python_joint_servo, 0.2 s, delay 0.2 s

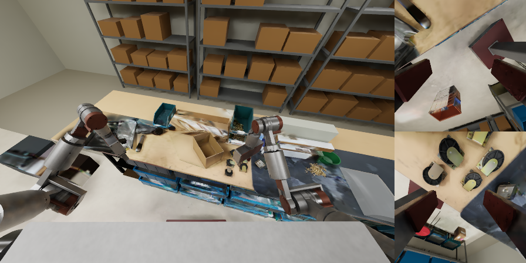R joints 131 -87 -101 -82 7 123 -18, 454 -279 127, -1 -6 -100, 47 -88 5, 64. L joints -116 -71 119 -111 -36 121 2, 465 409 199, -1 -4 -100, -69 -72 4, 84. Torso joints 364. Base. Camera 63 0 830, 67 -1 -74, 0 -100 1
right.servo_j([2.281, -1.521, -1.768, -1.439, 0.123, 2.153, -0.307])
right.gripper.move(0.064)
left.servo_j([-2.031, -1.238, 2.074, -1.935, -0.636, 2.110, 0.043])
left.gripper.move(0.084)
torso.move(0.364)
base.move(0.000, 0.000, 0.000)

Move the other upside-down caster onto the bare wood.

right.servo_j([2.304, -1.508, -1.777, -1.407, 0.147, 2.159, -0.317])
right.gripper.move(0.063)
base.move(0.000, 0.000, 0.001)
